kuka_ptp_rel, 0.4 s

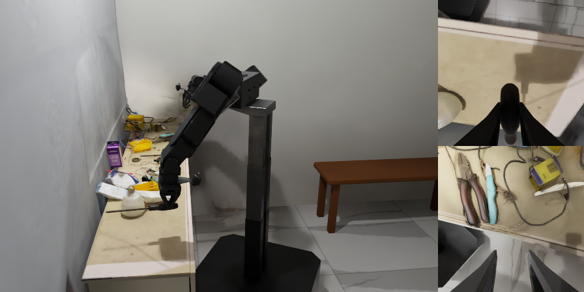R joints -45 58 32 -78 -72 36 77, 600 -396 163, 34 30 -89, 67 -74 0, 36. L joints 46 -123 -106 85 -65 20 39, 108 675 127, 9 -2 -100, -58 81 -7, 22. Torso joints 60. Base. Camera -528 1743 787, 37 -86 -34, -92 -39 0

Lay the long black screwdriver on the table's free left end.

R: GRIP(35.8)
L: PTP_REL {A1 1.03, A2 11.42, A3 -12.52, A4 -12.14, A5 -7.52, A6 2.38, A7 -11.83}
L: GRIP(0.0)
